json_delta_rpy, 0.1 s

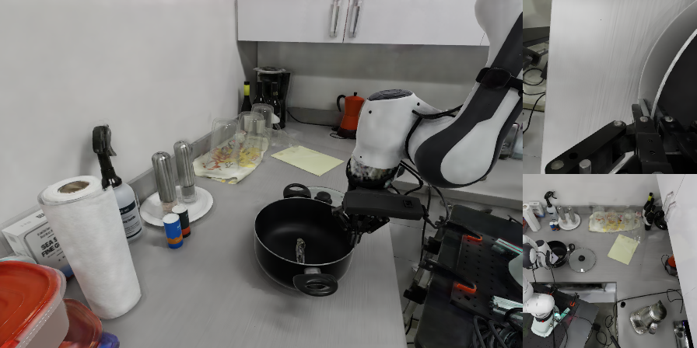R 357 157 80, 0 0 -100, 86 51 0, 4. Camera 238 655 501, 56 -68 -47, -77 -64 2

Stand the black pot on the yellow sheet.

{"arm": {"position": {"x": 2.0, "y": -3.0, "z": 19.2}, "rotation": {"roll": 0.0, "pitch": -0.1, "yaw": 0.0}, "grip": 0.00}}
